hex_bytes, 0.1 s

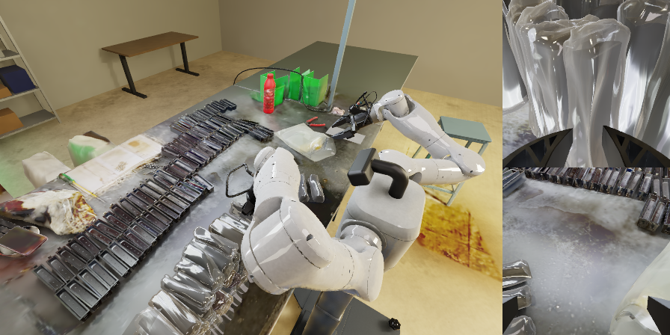R 378 588 936, -78 59 20, 24 -1 97, 89. L -10 664 546, -29 94 19, -54 1 -84, 31. Camera 819, 0 65 76, 100 0 0

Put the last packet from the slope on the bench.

8008008008008008000177ED7FA7E17FE7F4800FFF
